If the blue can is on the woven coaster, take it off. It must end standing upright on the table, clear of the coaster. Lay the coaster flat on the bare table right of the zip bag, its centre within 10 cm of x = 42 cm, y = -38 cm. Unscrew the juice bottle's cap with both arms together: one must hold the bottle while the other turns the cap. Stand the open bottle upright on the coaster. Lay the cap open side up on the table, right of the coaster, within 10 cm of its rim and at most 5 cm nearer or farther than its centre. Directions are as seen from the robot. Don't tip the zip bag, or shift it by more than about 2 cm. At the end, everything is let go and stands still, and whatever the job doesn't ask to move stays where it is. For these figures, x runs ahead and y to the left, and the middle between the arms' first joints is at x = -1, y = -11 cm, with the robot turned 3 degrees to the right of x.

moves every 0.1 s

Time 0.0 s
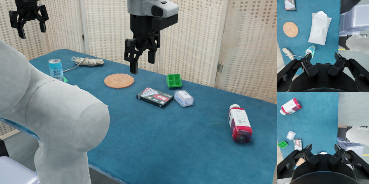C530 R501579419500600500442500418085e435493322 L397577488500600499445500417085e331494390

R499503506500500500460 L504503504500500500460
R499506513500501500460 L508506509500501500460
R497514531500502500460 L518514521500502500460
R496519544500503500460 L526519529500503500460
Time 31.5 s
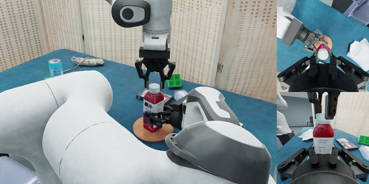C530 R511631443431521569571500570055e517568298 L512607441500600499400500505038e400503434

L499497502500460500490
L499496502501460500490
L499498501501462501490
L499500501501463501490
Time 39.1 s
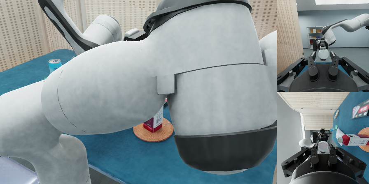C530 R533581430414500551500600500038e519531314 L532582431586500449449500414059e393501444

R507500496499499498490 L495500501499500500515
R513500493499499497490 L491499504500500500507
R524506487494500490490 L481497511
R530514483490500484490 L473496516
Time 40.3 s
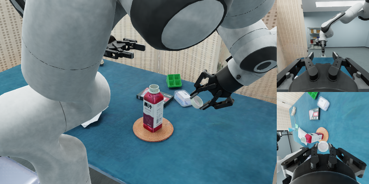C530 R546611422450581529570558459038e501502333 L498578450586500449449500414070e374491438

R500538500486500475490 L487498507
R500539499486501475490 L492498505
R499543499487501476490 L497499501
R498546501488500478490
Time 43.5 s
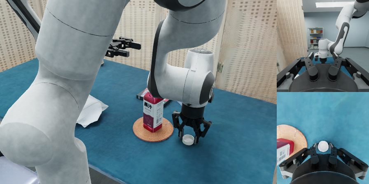C530 R543651424500600501586501450050e504502359 L495577452586500449449500414070e373490438

R499498499500500500519
R500490499500500500510
R500483499
R501470498
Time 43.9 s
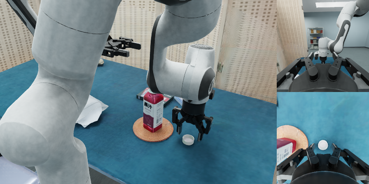C530 R544646424500600501586501450065e499499358 L495577452586500449449500414070e373490438

R501462498
R506453495
R510449492
R511456492
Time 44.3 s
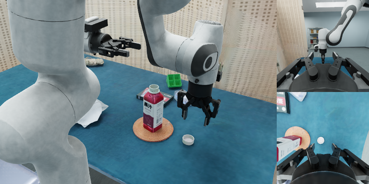C530 R547627421501600501586500450065e483491358 L495577452586500449449500414070e373490438

R510463493
R505477497
R504485497
R501495500
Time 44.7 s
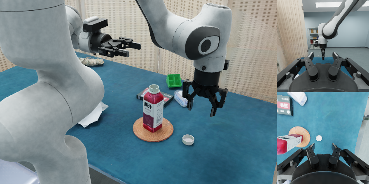C530 R550618420500600501586500450065e471488364 L495577452586500449449500414070e373490438

hold
hold
hold
hold
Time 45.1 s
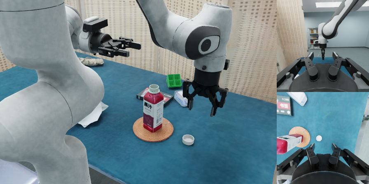C530 R550618420500600501586500450065e470488364 L495577452586500449449500414070e373490438

hold
hold
hold
hold
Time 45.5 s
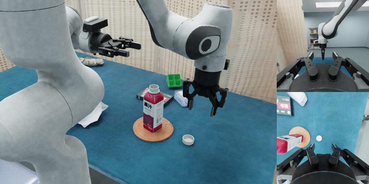C530 R550618420500600501587501450065e471488364 L495577452586500449449500414070e373490438

hold
hold
hold
hold
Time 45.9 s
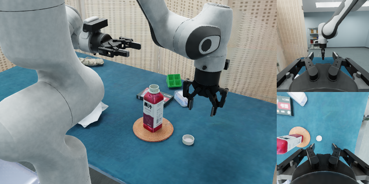C530 R550618420500600501587501450065e471488364 L495577452586500449449500414070e373490438

done
